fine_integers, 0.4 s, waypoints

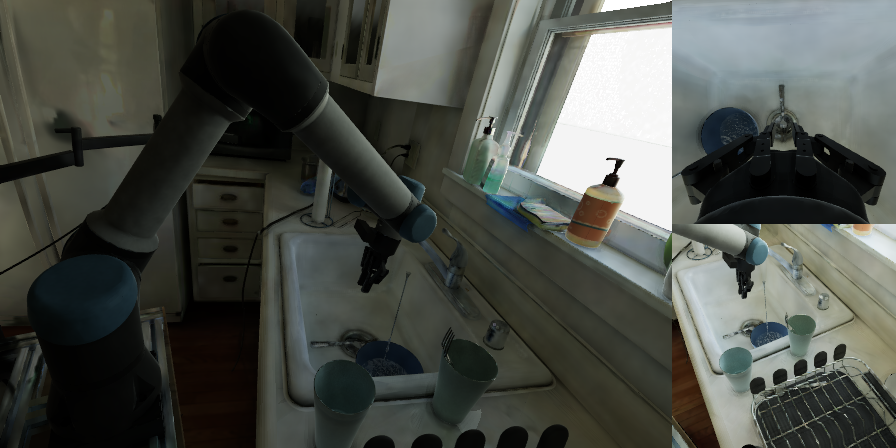R 577 105 15, -25 3 -97, 31 95 -6, 28. Camera 82 -461 525, 50 76 -42, 86 -49 14
57710,10484,1505,-4649,-28455,233,2767

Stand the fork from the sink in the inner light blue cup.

55365,9902,-12955,-4050,-26176,440,2812
